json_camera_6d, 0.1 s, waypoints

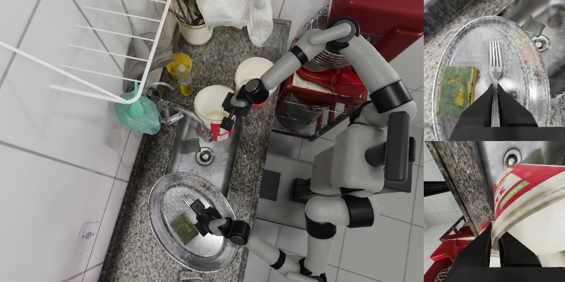R 99 -112 1079, 5 28 96, -89 -41 17, 10. L -52 297 1098, -46 -14 88, 74 -61 29, 8. Camera 1197, -1 -25 -97
{"right": {"position": [0.099, -0.112, 1.079], "rotation": [-0.444, 0.866, -0.229, -0.894, -0.414, 0.170], "gripper": 0.010}, "left": {"position": [-0.052, 0.297, 1.098], "rotation": [-0.492, -0.781, -0.384, 0.738, -0.608, 0.292], "gripper": 0.008}}

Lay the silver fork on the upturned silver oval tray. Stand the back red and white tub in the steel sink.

{"right": {"position": [0.106, -0.076, 1.132], "rotation": [-0.461, 0.859, -0.225, -0.886, -0.430, 0.174], "gripper": 0.000}, "left": {"position": [-0.052, 0.304, 1.106], "rotation": [-0.499, -0.779, -0.381, 0.731, -0.614, 0.297], "gripper": 0.000}}
